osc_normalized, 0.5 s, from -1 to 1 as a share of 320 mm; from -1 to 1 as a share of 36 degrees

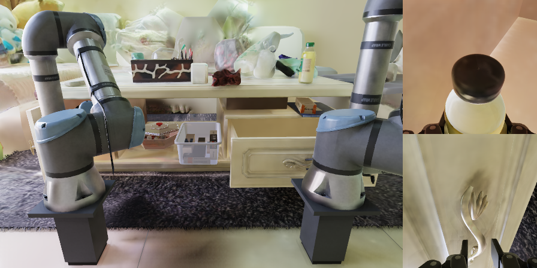R 194 -375 111, 71 57 -41, -50 0 -86, 30. L 588 583 94, 70 41 -59, 50 -86 -1, 55. Camera -570 -3 493, 94 1 -33, 0 -100 -1

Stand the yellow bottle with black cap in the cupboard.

[0.000, 0.000, 0.000, 0.000, 0.000, 0.000, 0.33, -0.001, 0.000, 0.004, 0.001, -0.012, -0.011, -0.74]
